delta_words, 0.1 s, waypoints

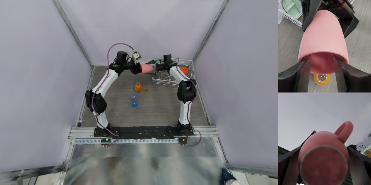R 48 686 626, -97 24 9, 9 64 -77, 72. L -3 654 600, 84 37 39, 43 -2 -90, 38. Camera 958, -2 87 50, 100 2 0

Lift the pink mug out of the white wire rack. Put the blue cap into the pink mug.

R right 0 tipright 1 close 41 L near 1 tipaway 0 open 1
